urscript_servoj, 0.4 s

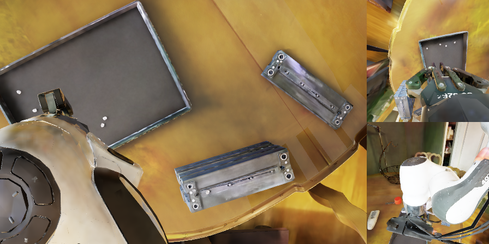R joints 18 27 12 -119 -12 146 109, 508 288 88, 0 -1 -100, 95 30 0, 22. Camera 583 223 681, -9 -15 -98, 2 -99 15
servoj([0.3095, 0.4789, 0.2034, -2.0793, -0.2085, 2.5453, 1.9074])
rq_move(190)

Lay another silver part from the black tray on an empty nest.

servoj([0.4288, 0.7907, 0.1817, -1.6742, -0.2293, 2.4434, 1.9839])
rq_move(192)
